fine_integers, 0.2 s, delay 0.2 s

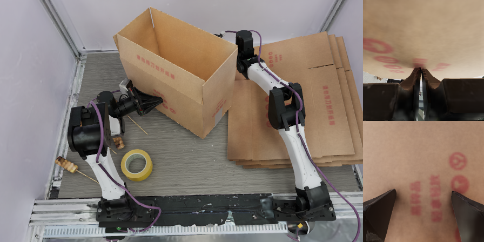R 536 37 165, 9 99 -9, -9 -9 -99, 84. L 378 192 155, 49 -87 -2, 17 7 98, 0. Camera -148 64 963, 47 4 -88, 0 -100 -5
53647,3677,16481,-16579,1424,-15,8420,37774,19194,15484,15036,5455,2569,0

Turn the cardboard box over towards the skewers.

53150,3871,15657,-16780,1602,308,8420,39495,20229,15875,14829,5837,3520,0
